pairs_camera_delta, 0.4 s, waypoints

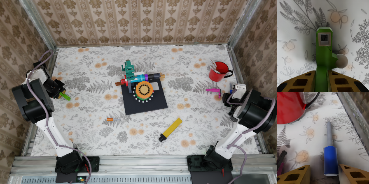R 507 19 1075, 14 -42 89, 99 15 -9, 33. L -429 12 1088, 11 37 92, 59 -77 24, 12. Camera 965, -2 -50 -87

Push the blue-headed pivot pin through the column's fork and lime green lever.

R: position x=+6 y=-1 z=+1 rotation rx=+0.1 ry=+1.5 rz=+1.1 grip=-1 | L: position x=+0 y=+0 z=+0 grip=-12
